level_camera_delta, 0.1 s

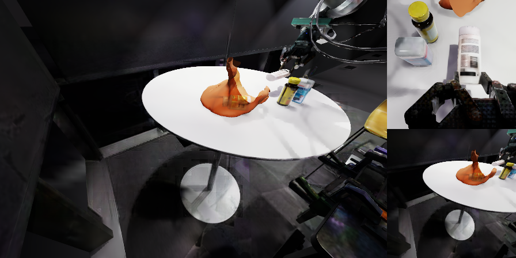R 449 160 674, -43 85 -31, -56 2 83, 43. Camera 259, 2 62 78, 100 -4 0

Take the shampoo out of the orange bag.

R522519525495496508461
